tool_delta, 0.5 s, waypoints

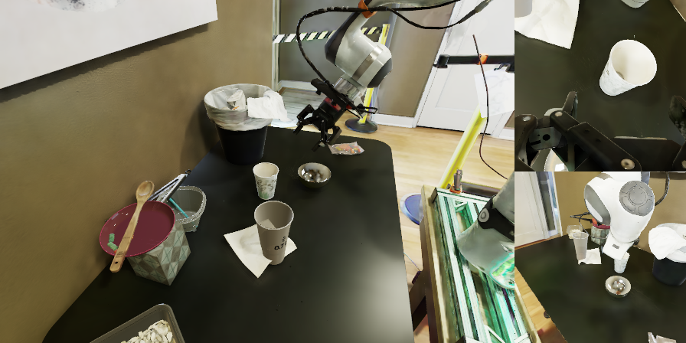R 136 439 739, -64 73 -25, -57 -24 79, 88. Camera 652, -2 60 80, 100 3 0

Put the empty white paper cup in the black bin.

R461502594475519559500
